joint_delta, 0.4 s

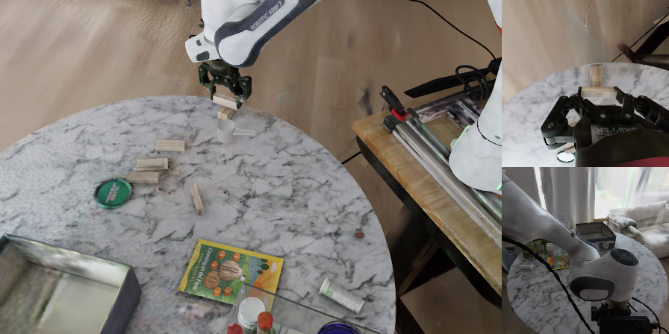R joints -35 37 -10 -102 11 139 -90, 469 -458 50, -1 -1 -100, -62 79 0, 75. Camera 801 377 871, -28 -57 -78, -90 43 0

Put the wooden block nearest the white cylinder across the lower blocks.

R498514502504508509508460
